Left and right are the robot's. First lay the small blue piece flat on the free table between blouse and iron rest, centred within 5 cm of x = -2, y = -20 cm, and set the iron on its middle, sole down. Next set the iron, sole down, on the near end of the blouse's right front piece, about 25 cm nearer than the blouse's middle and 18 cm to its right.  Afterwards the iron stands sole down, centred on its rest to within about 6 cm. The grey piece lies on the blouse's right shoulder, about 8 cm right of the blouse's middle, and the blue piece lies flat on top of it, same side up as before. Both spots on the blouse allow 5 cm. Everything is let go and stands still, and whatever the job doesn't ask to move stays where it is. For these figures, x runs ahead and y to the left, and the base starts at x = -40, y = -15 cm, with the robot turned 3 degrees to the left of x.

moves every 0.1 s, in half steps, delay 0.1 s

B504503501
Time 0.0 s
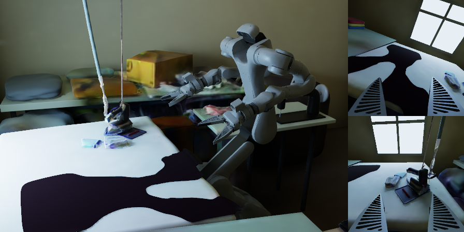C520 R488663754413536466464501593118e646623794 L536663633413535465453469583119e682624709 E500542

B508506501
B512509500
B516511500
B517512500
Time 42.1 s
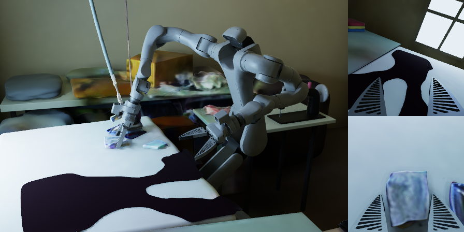C520 R423704697460591492479500598118e480577771 L513663594413535464453469583119e659623671 E500542

R504502502
R504502502
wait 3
R502500501500502500481
R502498501500502500481
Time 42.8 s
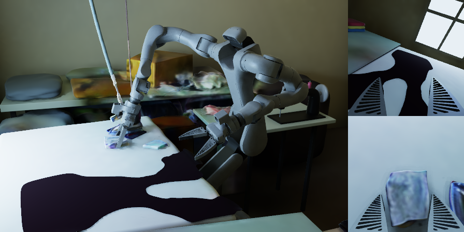C520 R423704697461592492480500598114e480577771 L513663594413535464453469583119e659623671 E500542

R502498501500500500490
hold
R502478501e501480498
R502456501e506468502
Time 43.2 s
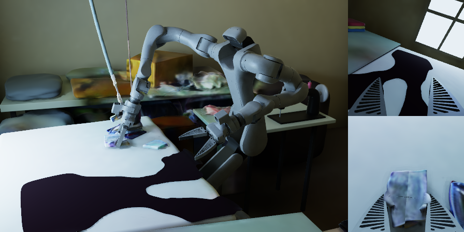C520 R424703698461592492480500598102e481576771 L513663594413535464453469583119e659623671 E500542

R494434493
R493430495
R496456498
R496482498
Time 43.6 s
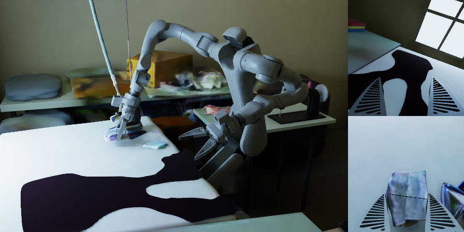C520 R424693697461592492480500598101e482570773 L513663594413535464453469583119e659623671 E500542

R498496499
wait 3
R504498480502496501500
R508500460500492500500
R514502430500486500500
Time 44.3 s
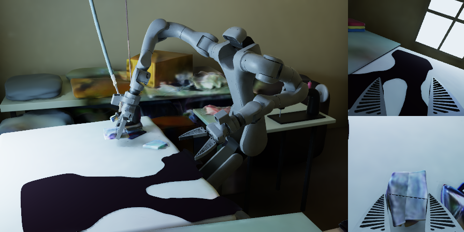C520 R424691695461591492478500598101e482569771 L513663594413535464453469583119e659623671 E500542

R519506413500482500500
R526508390500476500500
R531510378501474498500
R533512373501472498500
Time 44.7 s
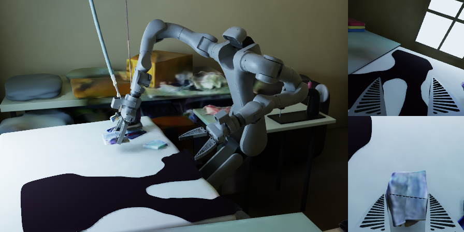C520 R427690675461591486466500594101e477569759 L513663594413535465453469583119e659623671 E500542

R533512373503472499500
R534512371503472499500
R534512369501470498500e489538416
R535512372501472498500e495546418
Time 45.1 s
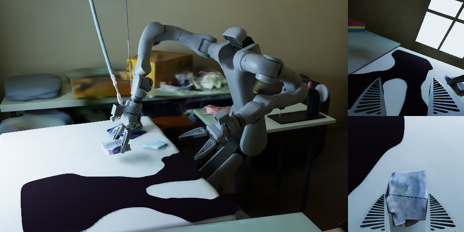C520 R432690649465591479448500585101e473571741 L513663594413535465453469583119e659623671 E500542

R532516379503472499500
R533514373502472501500
R533510368500472500500
R533510377500472500500e525554409
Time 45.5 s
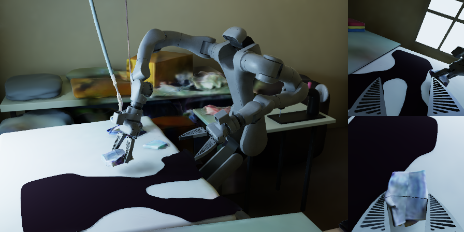C520 R438692623470592473433500574101e474579722 L513663594413535465453469583119e659623671 E500542

R529510387500472500500e532558412
R526524420501480498500
R523524438503486499500
R515528463500492500500
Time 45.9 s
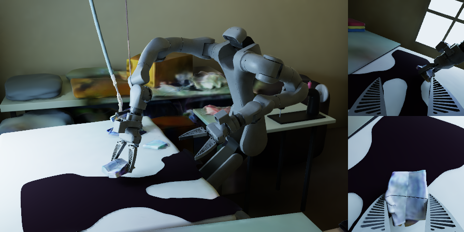C520 R442693603474591469422500563101e480587707 L513663594413535465453469583119e659623671 E500542

R509534484
R503534497
R501530498
R499520497
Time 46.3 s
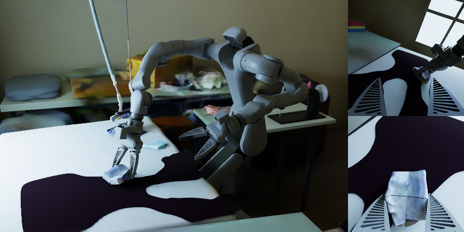C520 R443699600475592468421500561101e482592702 L513663594413535465453469583119e659623671 E500542

R499510497e503516497
R499504497
R501504503
hold
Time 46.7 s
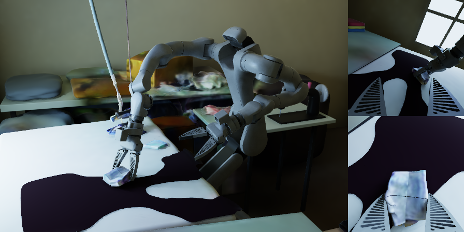C520 R444700600475591468421500561101e483594702 L513663594413535465453469583119e659623671 E500542

hold
hold
hold
hold
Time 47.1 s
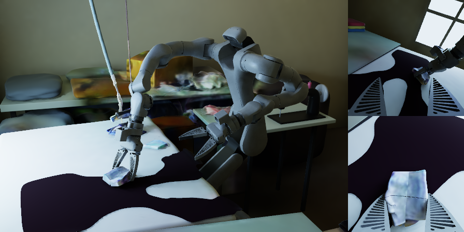C520 R443700600475591468420500561101e482594702 L513663594413535465453469583119e659623671 E500542

hold
R499498497500500500515
R499498497500502500515
R500474500500500500509
R504450502
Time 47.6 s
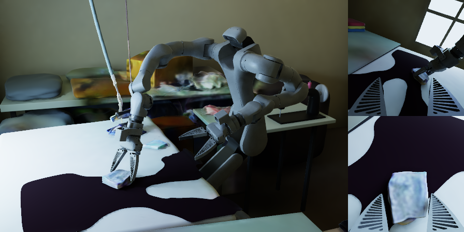C520 R443700600475591468421500561113e483594702 L513663594413535465453469583119e659623671 E500542

R503432514
R506426528
R514448555503504499500
R519470575503506497500e469476576
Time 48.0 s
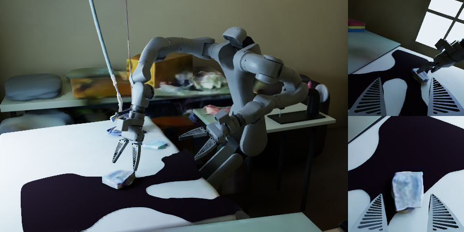C520 R446689605476592469420500560114e479586709 L513663594413535465453469583119e659623671 E500542

R528490600503506497500e468490599
R534506622504506495500
R537510630504506495500
R535508629504506495500
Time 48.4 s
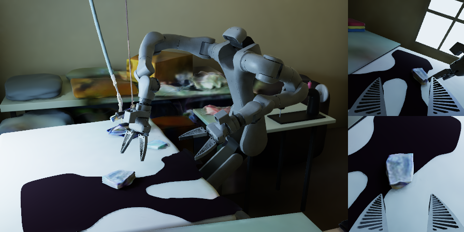C520 R453688625477593472422499563114e473582727 L513663594413535465453469583119e659623671 E500542

R538508628504506495500
R536508627504506495500
R534506627503506497500
R534506627503506497500
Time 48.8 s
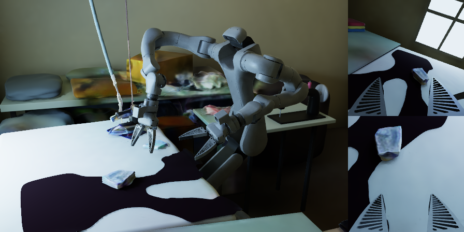C520 R462691652480595476424500565114e473580750 L513663594413535465453469583119e659623671 E500542

R535506625502506496500
R534506622503506497500
R534506616503506497500e552496599
R533504609503506497500e561500594
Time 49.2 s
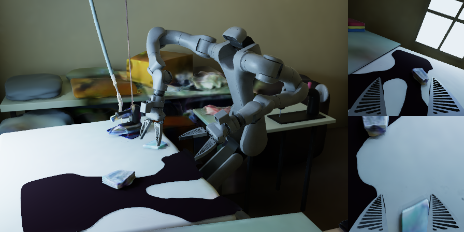C520 R470694677481596480426500567114e481581771 L513663594413535464453469583119e659623671 E500542

R521496576
R513498557501504498500
R506500533
R498498510e506492507
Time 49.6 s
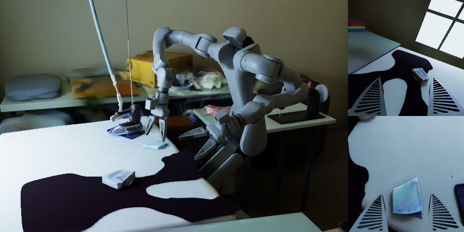C520 R475694692483597482428500569114e490583785 L513663594413535464453469583119e659623671 E500542

R497500503e499488497
R496496500
R496498500
hold
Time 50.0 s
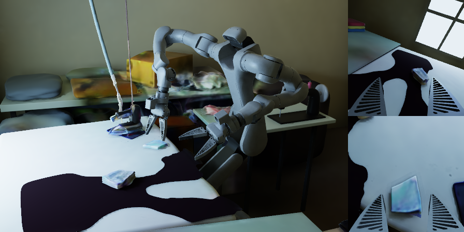C520 R475694693483597482428500570114e491582786 L513663594413535464453469583119e659623671 E500542

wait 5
R502518501
R503536503
R507546505
R507544503
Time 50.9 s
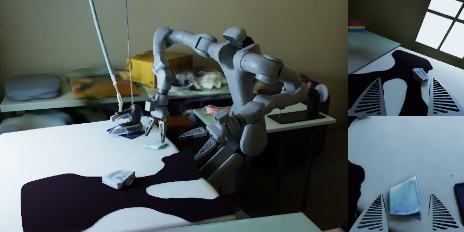C520 R474698693482597482428500569114e490583785 L513663594413535464453469583119e659623671 E500542

R506536502
R506530502e491494490
R506516502e494490493
R497500497
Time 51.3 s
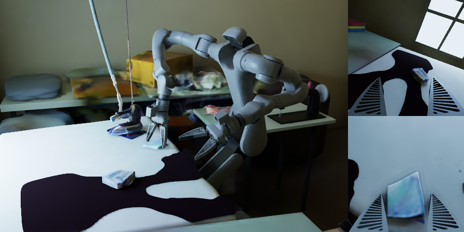C520 R476705694483597482428500570114e489584784 L513663594413535464453469583119e659623671 E500542

R497498497
hold
hold
hold
R499500497500500500460
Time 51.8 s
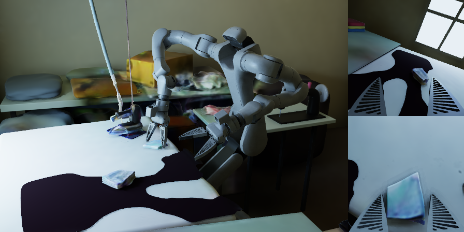C520 R475705694483597482428500570114e488584783 L513663594413535464453469583119e659623671 E500542

R498500499500500500460
R498498499500500500473
R502500501500500500487
R502502501500500500489
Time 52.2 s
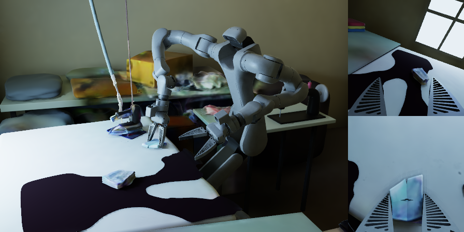C520 R475704693482597482428500569079e488584783 L513663594413535464453469583119e659623671 E500542

R503502503500500500490
R503502503500500500491
R503502503
R503486503
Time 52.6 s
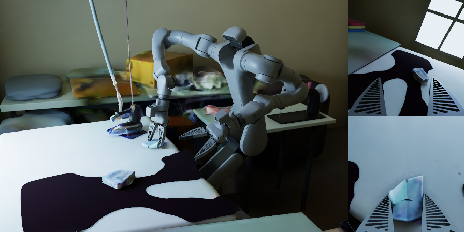C520 R475704693482597481428500569078e489584784 L513663594413535464453469583119e659623671 E500542

R503470503
R504450506501500498492
R503438503501500498494
R501440503
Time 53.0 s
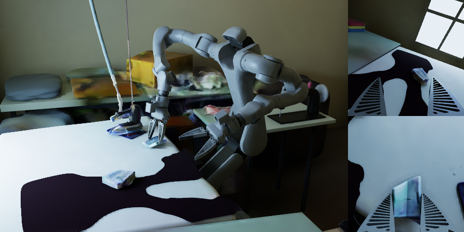C520 R475697693482597481428500570069e490581785 L513663594413535464453469583119e659623671 E500542

R498444499e507460505
R500466500e503468499
R497484497
R504498500
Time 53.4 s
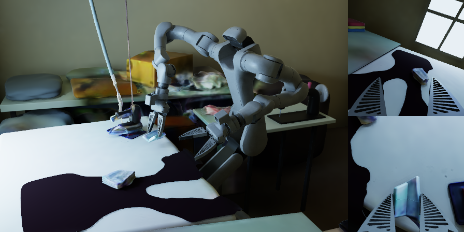C520 R474689693482597481428500569068e491576786 L513663594413535464453469583119e659623671 E500542

R506502500
R506502500
R506502502
R504500502
hold
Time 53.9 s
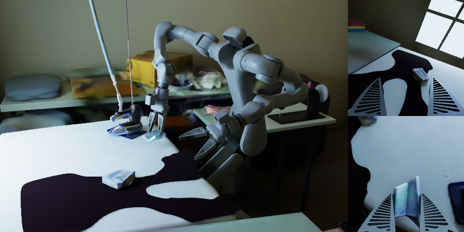C520 R475689693482597482428500569068e491575786 L513663594413535464453469583119e659623671 E500542

hold
hold
R495490481
R487480462499498502500
R474478433498496504500
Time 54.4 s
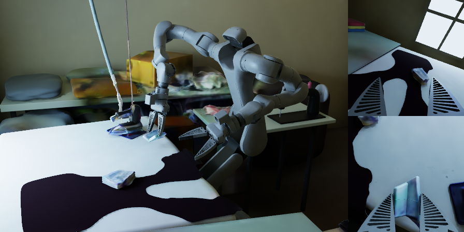C520 R474687691482597481428500569068e489574783 L513663594413535464453469583119e659623671 E500542

R471480412497496503500
R464490394497496503500
R463498385498496504500e450472384
R463502381498496504500e459482379
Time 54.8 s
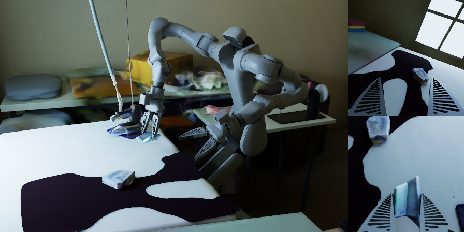C520 R467682672481596478427501568068e480568767 L513663594413535465453469583119e659623671 E500542

R462500376498494504500
R460502376497496503500
R463504379497496503500
R465504380498494504500
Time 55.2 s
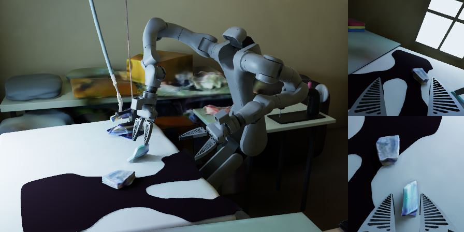C520 R458681646478594475425500566068e474567744 L513663594413535465453469583119e659623671 E500542

R466502378499494502500
R469502377499494502500
R467502376497496503500e514556391
R472502385497496503500e522562399
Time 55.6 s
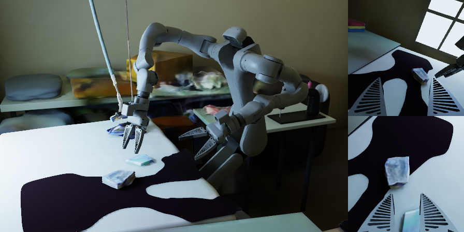C520 R449679620477593472423500564068e475572722 L513663594413535465453469583119e659623671 E500542

R472510400499496502500
R481514421
R487516436499496502500
R496526464
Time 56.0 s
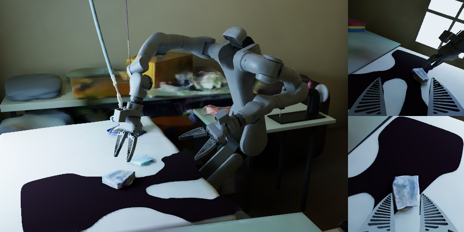C520 R443680602476592470422501563068e480581705 L513663594413535465453469583119e659623671 E500542

R503536488
R502538501
R499532502
R497520501
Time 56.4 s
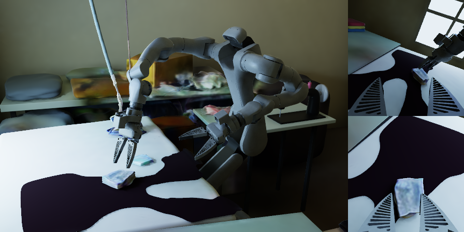C520 R443685598476592469422501562068e483586700 L513663594413535465453469583119e659623671 E500542

R497510501e503516497
R497504501e503514497
R498506504
R498504506
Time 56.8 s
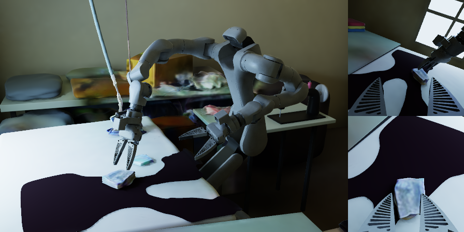C520 R443687598476592469422501562068e483588700 L513663594413535465453469583119e659623671 E500542

hold
hold
hold
hold
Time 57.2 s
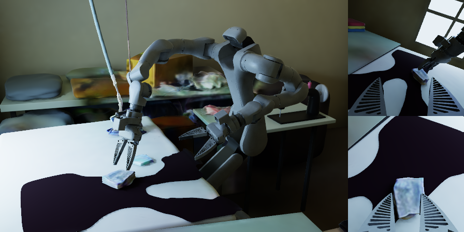C520 R443687598476592469422500562068e483589700 L513663594413535465453469583119e659623671 E500542

hold
R507500516502502501540
R510498532503504499540
R517498553500510496528
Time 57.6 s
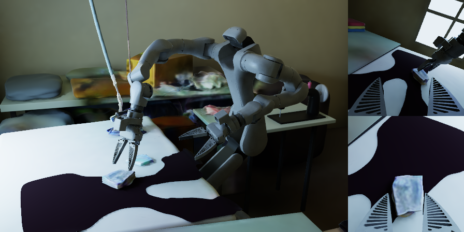C520 R444688601476592471422499562094e482588703 L513663594413535465453469583119e659623671 E500542

R518502572500518496510
R525508592502522496500
R528510605502522496500
R529514614502522494500
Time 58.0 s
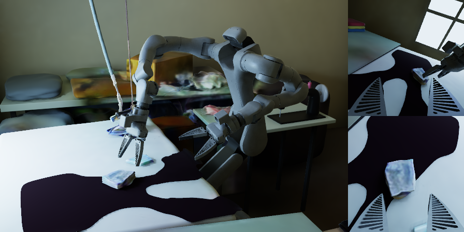C520 R450690617475593475429500571111e475585717 L513663594413535465453469583119e659623671 E500542

R529514614504524495500
R526512604504522495500
R527512593502520496500
R520508573502516496500e500466548
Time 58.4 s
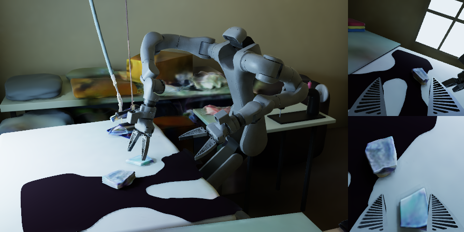C520 R456693639474595482440499580111e472583733 L513663594413535465453469583119e659623671 E500542

R516506556502512496500e503458529
R501490520497506501500
R498494504
hold
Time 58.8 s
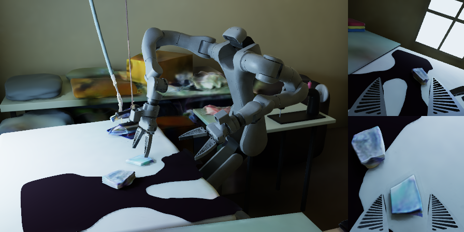C520 R459694648475595484445500584111e472579739 L513663594413535465453469583119e659623671 E500542

hold
hold
R497500501500496500500
R498500499500488500500
R497502501500480500500
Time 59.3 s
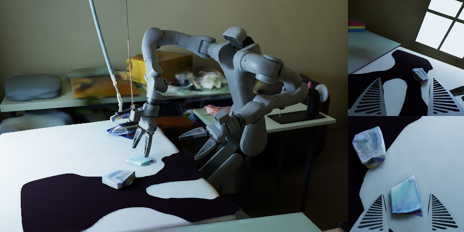C520 R459694648475595483444500583111e472578740 L513663594413535465453469583119e659623671 E500542

R497506501500474500500e502472501
R498518504500480500500e502478494
R495520496501486503500
R498530499502494501500
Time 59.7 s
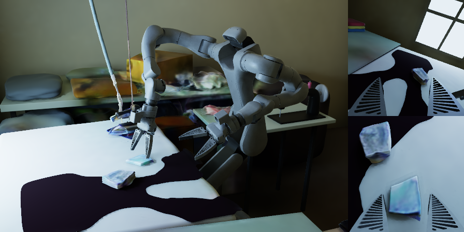C520 R458697648477595479433500574111e473575740 L513663594413535465453469583119e659623671 E500542

R504540502
R506536502
R504530502
R502518501
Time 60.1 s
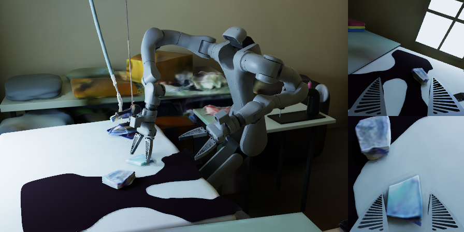C520 R458703648478595480432500573111e472578739 L513663594413535465453469583119e659623671 E500542

R502508501
hold
hold
R500502500500498500460
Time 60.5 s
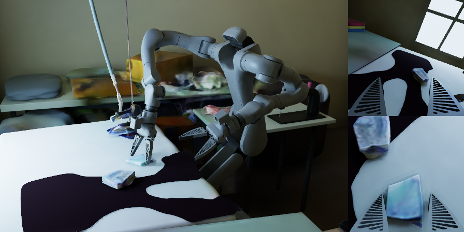C520 R458704648478595480432500573111e472579738 L513663594413535465453469583119e659623671 E500542

R500502500500500500460
R502502501500500500475
R504502502500500500488
R503502503500500500492
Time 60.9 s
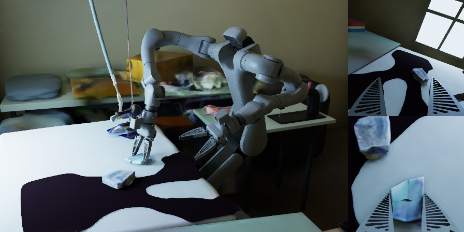C520 R458704648477595479432500573077e472579738 L513663594413535465453469583119e659623671 E500542

R503502503500500500492
R503502503501500498492
R503486503
R503470503
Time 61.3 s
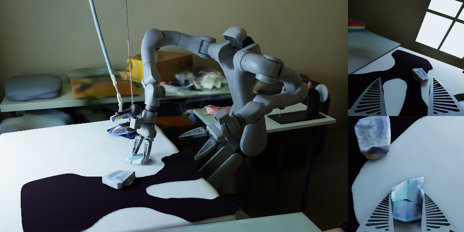C520 R458704648477595479432500573077e472578739 L513663594413535465453469583119e659623671 E500542

R502446501
R501432498500500500494
R498434499
R497440497
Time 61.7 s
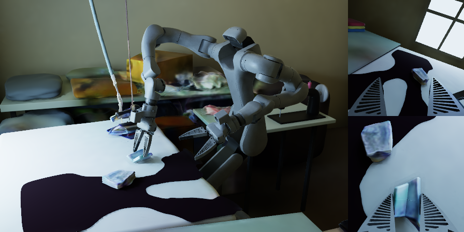C520 R459695648478595480432500573068e473574740 L513663594413535465453469583119e659623671 E500542

R497462497
R497482497
R501492498
R501494498
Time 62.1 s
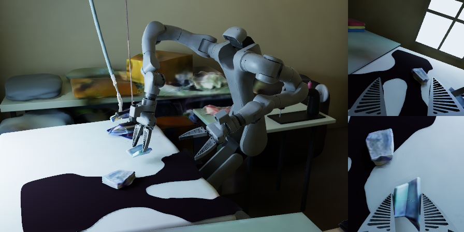C520 R458689648478595479432500573068e473570741 L513663594413535465453469583119e659623671 E500542

R501494498
R499496497
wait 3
R497492490
R494486482499498502500
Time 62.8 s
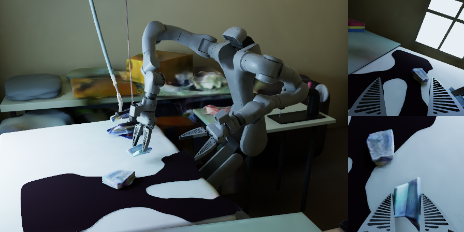C520 R458688648478595479432500573068e473570741 L513663594413535465453469583119e659623671 E500542

R489482469
R486480460
R482482443499496502500
R480488433497492501500
